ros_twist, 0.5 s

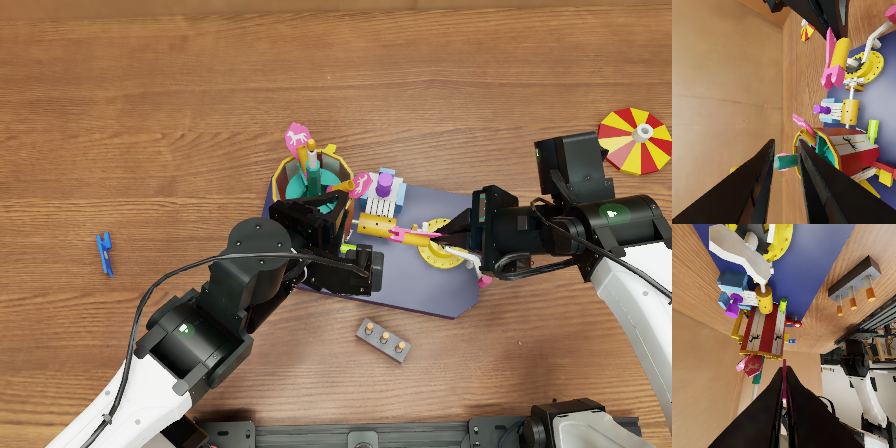R 250 -99 198, 16 73 -67, -99 12 -10, 2. L 275 29 251, 73 -56 -39, -48 0 -88, 25. Camera 30 36 886, 33 -1 -94, -2 -100 0

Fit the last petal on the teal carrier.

right_twist: {linear: {x: 0.013, y: 0.082, z: 0.016}, angular: {x: -0.27, y: -0.45, z: 0.44}}
right_gripper: {position: 0.000}
left_twist: {linear: {x: -0.008, y: 0.097, z: -0.016}, angular: {x: -0.42, y: 0.37, z: 0.39}}
left_gripper: {position: 0.025}
